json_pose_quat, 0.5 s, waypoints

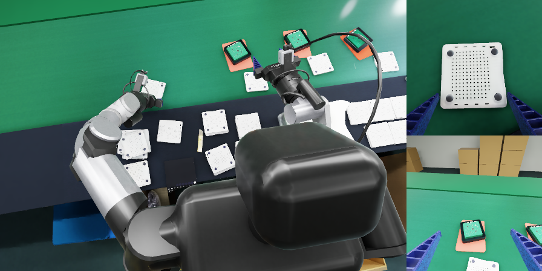R 535 -222 248, 95 15 -27, 16 -99 2, 103. L 547 269 14, 53 -24 -81, -41 -91 0, 103. Camera 74 106 1022, 24 -5 -97, -17 -99 1
{"right": {"position": [0.535, -0.222, 0.248], "rotation": [0.041, -0.792, -0.068, -0.605], "gripper": 0.103}, "left": {"position": [0.547, 0.269, 0.014], "rotation": [0.063, 0.930, -0.200, 0.300], "gripper": 0.103}}

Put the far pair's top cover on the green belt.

{"left": {"position": [0.527, 0.241, 0.045], "rotation": [0.106, 0.901, -0.315, 0.280]}}
